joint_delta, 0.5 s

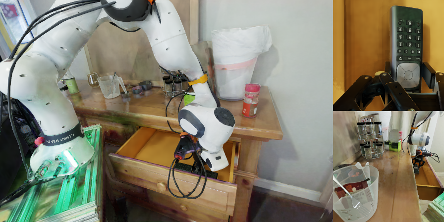R joints -5 49 -14 -117 48 142 -18, 448 -125 -203, -12 34 -93, 67 72 18, 49. Camera 214 -590 360, 25 86 -45, 94 -33 -10

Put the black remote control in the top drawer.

R493533508526509516491460
